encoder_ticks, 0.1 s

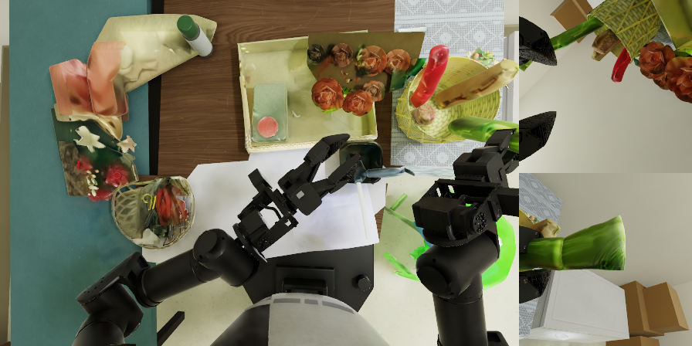R joints 20 -15 4 -136 -45 3 -78, 379 -406 296, 54 -71 -46, -84 -41 -36, 13. L joints -4 38 -55 -129 156 -17 -5, 364 -98 319, 66 -75 -7, 56 42 72, 60. Camera 303 -6 934, 2 15 -99, 0 -99 -15
2276,1879,2095,502,1534,2085,1158,13,1998,2484,1418,584,3819,1851,1994,60

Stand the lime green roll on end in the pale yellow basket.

2269,1880,2099,531,1537,2081,1172,8,1998,2484,1418,584,3819,1851,1994,62
